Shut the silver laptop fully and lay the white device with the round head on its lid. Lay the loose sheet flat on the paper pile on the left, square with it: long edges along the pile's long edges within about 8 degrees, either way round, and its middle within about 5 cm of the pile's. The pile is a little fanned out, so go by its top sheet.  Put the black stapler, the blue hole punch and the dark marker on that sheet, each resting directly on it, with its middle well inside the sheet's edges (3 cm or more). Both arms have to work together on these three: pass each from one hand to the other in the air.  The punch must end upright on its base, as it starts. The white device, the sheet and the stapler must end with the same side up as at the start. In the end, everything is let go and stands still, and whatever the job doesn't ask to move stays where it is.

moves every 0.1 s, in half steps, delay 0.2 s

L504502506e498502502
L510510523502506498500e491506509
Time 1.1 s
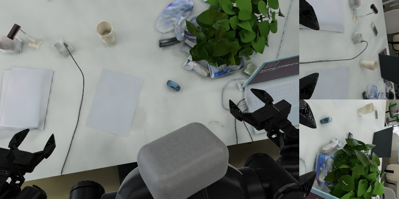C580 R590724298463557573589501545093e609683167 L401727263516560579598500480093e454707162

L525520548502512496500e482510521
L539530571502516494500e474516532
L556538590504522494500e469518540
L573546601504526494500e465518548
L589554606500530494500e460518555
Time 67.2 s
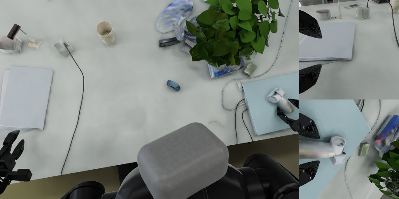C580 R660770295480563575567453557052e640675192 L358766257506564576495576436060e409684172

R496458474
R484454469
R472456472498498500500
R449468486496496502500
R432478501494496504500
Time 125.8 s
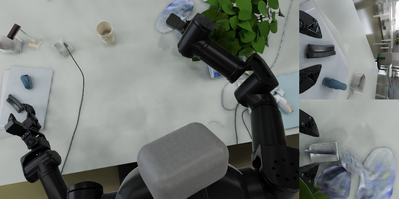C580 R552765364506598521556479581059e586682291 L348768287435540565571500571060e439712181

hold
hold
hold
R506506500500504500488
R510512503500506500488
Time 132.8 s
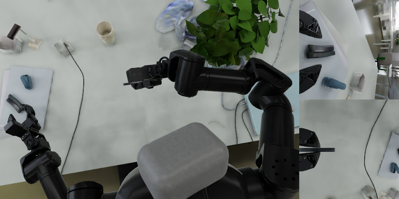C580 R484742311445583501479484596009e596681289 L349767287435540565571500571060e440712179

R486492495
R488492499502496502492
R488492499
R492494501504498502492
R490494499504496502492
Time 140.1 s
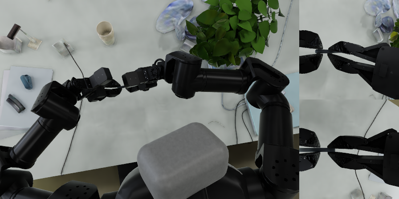C580 R479740308442581499473482595009e595681289 L474738305555581522537500407009e401682219

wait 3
R500500500500500500514
hold
R500500500500500500496
R500500500500500500492
R500500500500500500493
hold
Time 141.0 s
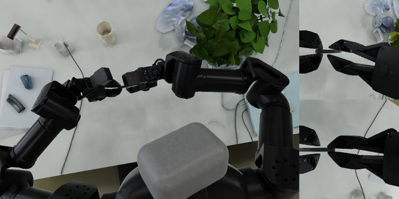C580 R479740308442582499473482595010e595681289 L474738305555581522538500407009e401682219

hold
hold
R500500500500500500511
R500500500500500500511
R502496500500500500518
R506492500500500500513
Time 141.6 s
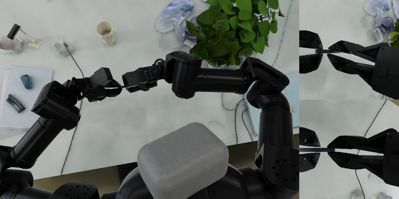C580 R479740308442582499473482595017e595681289 L474738305555581522538500407009e401682219

R516480501500500500509
R526472502
R538460503
R546452503
R552442506
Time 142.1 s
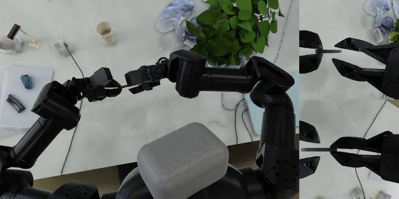C580 R482736308442581499473482594030e598679290 L474738305555581522538500407009e401682219

R554438508
R549444509
R541450509
R522472504
R508490503
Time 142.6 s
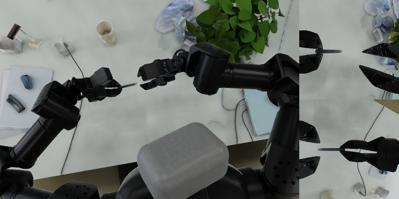C580 R494723310442581499473482594030e608672289 L474738305555581522538500407009e401682219

hold
R502502496
R502502496
R500502496
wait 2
L503498508502498498492e502504500
L510494531511494493492e508516499
L520488562519486485492e518534495
L520482590526476478492e531550490
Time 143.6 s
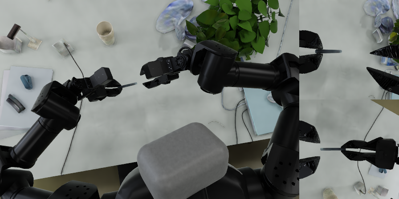C580 R496720310442581499473482594030e611671289 L475737308556579526539502408009e403684219

L510472609532466472492e541564483
L483470621534454468492e550572471
L445474620533442464492e561576460
L394488609531430464492e570576447
L338514583526418466492e577572431
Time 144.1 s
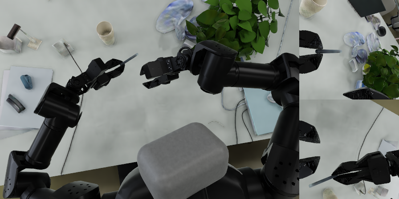C580 R496720310442581499473482594030e610671289 L475730333558556560565514425009e411696214

L287550539518406467492e582564422
L247588482508400470492e586552412
L227618417502398478492e587540408
L227636356495400484492e585526408
L343594393493442489492e550512445
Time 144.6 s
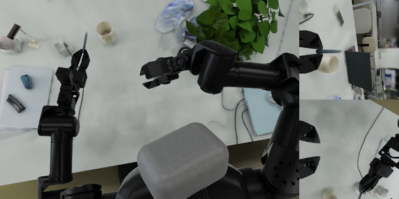C580 R496720310442581499473482594030e610671289 L426738344504530595600501496009e430711198

L361590370490446493492e546504449
L338590328490432497492e554502444
L339618284482428497492e559498436
L390584320486448499492e546496451
L438546385492470499492e526496472
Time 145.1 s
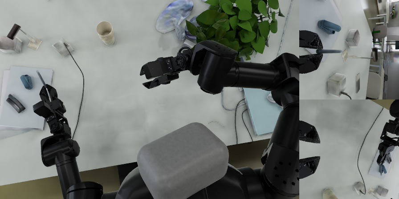C580 R496720310442581499473482594030e610671289 L380763308449537578583497556009e445715182

L473518450496486500492e511498489
L493504487
hold
hold
hold
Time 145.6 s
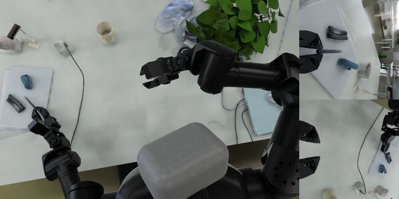C580 R496720310442581499473482594030e610671289 L369772288435541564571500571009e450714176

L500504500
L500508500
L500508500e478492494
L500510500e472490494
L500510500
L502514498
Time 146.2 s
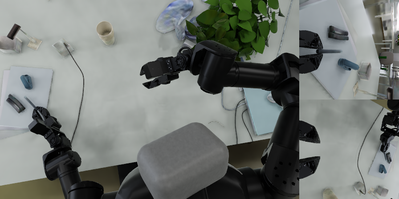C580 R496720310442581499473482594030e610671289 L368773289435540564570499571009e449714176

L500510498
L500506500e480492497
L500506502e476492496
L500508500
L500512498
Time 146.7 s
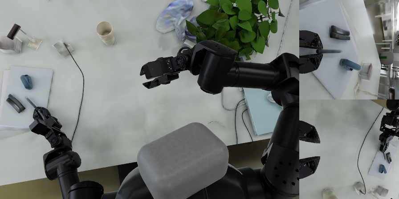C580 R496720310442581499473482594030e610671289 L369775289435541564570499572009e446713176

L500510500
L500508500
L500508500e486496501
L500508500e484494501
L500510500
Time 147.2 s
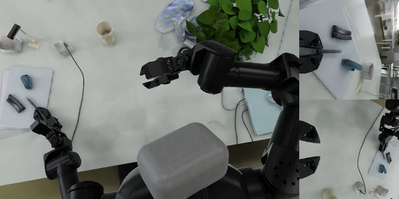C580 R496720310442581499473482594030e610671289 L369777288435541564570499571009e444712176

L500508500
hold
hold
hold
hold
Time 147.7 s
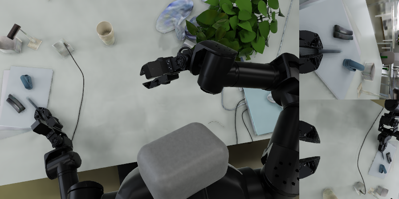C580 R496720310442581499473482594030e610671289 L369778288435541564570500571009e443712177

L500500500500502500514
L500500500500502500505
hold
hold
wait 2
L500500498500500500522
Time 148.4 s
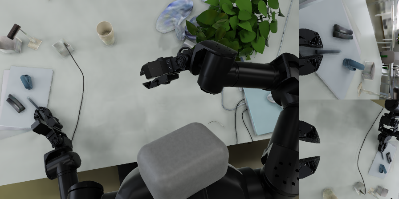C580 R496720310442581499473482594030e610671289 L369778289435541565571500571014e443712177

L500500500500500500522
L502496498500500500534
L502494498500500500523
L504488496500500500515
L504484494500500500505
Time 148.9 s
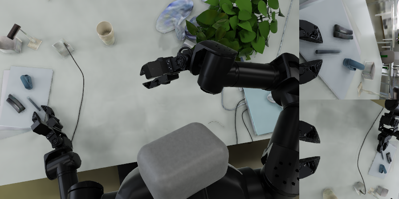C580 R496720310442581499473482594030e610671289 L369778288436541565571500571042e443712176

L507480492
L507480490
L509480491500500502505
L509480491500500502505
L509480493500500500506e489486483
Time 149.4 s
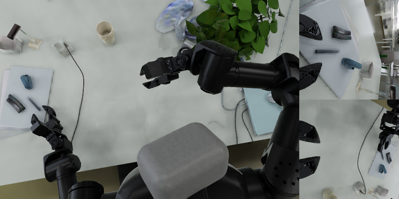C580 R496720310442581499473482594030e610671289 L371774286436541565571500571052e443710172

L507480492e489486483
L508480495500500502505
L511482493
L509484493
L504486494
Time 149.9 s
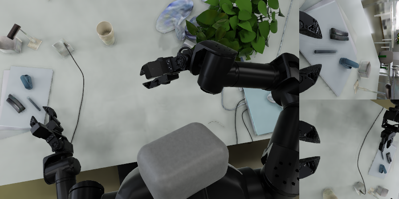C580 R496720310442581499473482594030e610671289 L373770285435541564571500571059e442708169

L502492496
hold
hold
hold
hold
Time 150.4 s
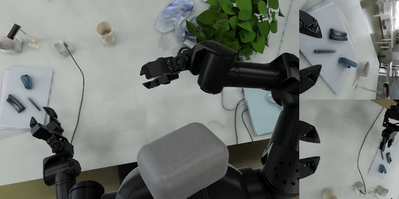C580 R496720310442581499473482594030e610671289 L374768284435540565571500571061e442707167

hold
hold
hold
hold
hold
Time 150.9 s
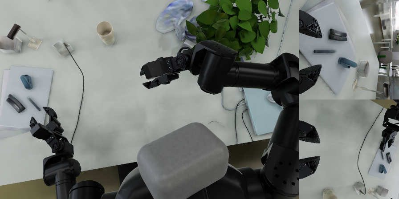C580 R496720310442581499473482594030e610671289 L373768284435540564571500571061e442707167

hold
hold
hold
hold
hold
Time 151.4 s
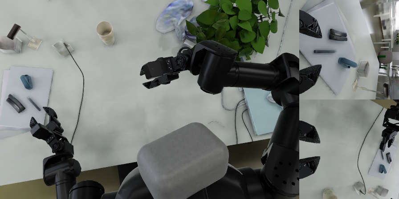C580 R496720310442581499473482594030e610671289 L374768284435540564571500571061e442707167

done
